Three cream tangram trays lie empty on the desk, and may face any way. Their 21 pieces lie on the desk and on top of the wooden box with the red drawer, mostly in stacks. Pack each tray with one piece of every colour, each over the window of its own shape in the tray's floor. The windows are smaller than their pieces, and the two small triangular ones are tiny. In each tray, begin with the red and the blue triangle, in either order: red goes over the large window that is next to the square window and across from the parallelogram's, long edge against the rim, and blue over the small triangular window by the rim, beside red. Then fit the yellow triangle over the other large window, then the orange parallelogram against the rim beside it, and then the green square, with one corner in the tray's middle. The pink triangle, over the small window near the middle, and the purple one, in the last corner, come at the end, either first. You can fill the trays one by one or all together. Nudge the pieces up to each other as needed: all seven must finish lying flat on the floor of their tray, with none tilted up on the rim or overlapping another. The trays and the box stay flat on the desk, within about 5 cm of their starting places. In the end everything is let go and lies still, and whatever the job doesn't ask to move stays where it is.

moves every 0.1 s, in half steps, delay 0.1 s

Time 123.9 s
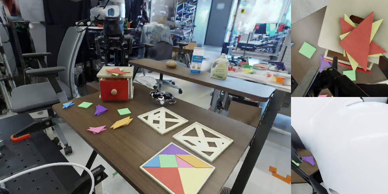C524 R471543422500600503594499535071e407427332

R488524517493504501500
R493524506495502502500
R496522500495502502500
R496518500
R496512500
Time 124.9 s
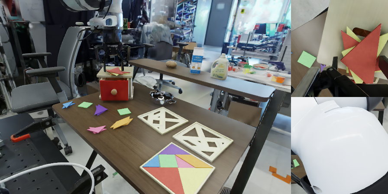C524 R469551426501600500595499533071e406433337

R498496504
R497496503
R497496501
hold
R496498498
R497500497
R497500497
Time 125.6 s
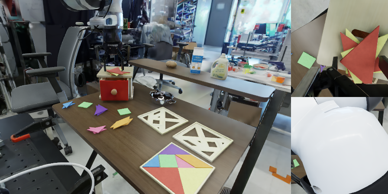C524 R469550426501600501595499532071e406434337

hold
hold
hold
hold
R500500500500500500460
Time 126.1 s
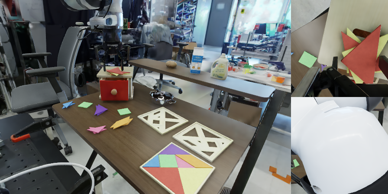C524 R468550426500600500595500532071e406434337

R500500500500500500460
R500500500500500500460
R500500500500500500460
R501500498500500500460
R501500498500500500460
